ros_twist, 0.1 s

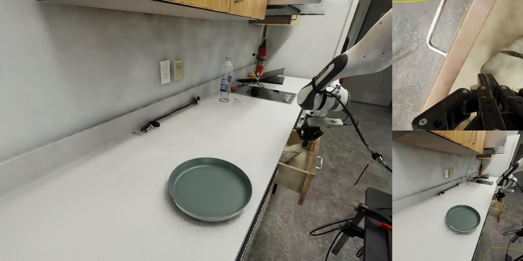R 450 -457 128, 0 0 -100, 85 53 0, 7. Camera 375 552 633, 54 -70 -47, -78 -62 3

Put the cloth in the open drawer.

twist: {linear: {x: 0.001, y: -0.019, z: -0.018}, angular: {x: 0.01, y: -0.01, z: 0.06}}
gripper: {position: 0.000}
